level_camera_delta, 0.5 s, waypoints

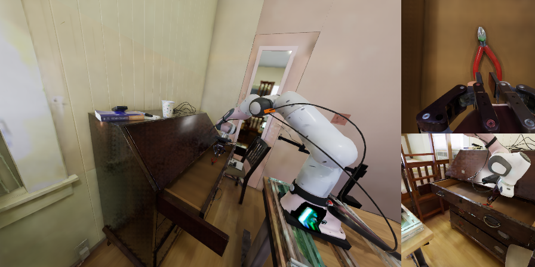R 237 505 925, -23 88 -42, -90 -3 44, 16. Camera 438, 5 32 95, 99 -16 0

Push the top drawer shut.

R573404545529503500484
